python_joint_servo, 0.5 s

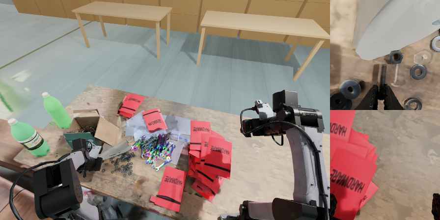R joints -13 76 99 -84 -7 -12, 274 -347 323, 50 2 -87, 1 -100 -1, 94. L joints 21 90 43 -25 8 26, 292 399 22, 32 -2 -95, -11 -99 -2, 9. Camera -123 46 867, 70 -3 -71, -5 -100 0
right.servo_j([-0.222, 1.326, 1.728, -1.466, -0.125, -0.205])
right.gripper.move(0.094)
left.servo_j([0.374, 1.577, 0.756, -0.441, 0.133, 0.459])
left.gripper.move(0.009)

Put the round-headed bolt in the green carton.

left.servo_j([0.353, 1.368, 1.054, -0.864, 0.078, 0.148])
left.gripper.move(0.000)
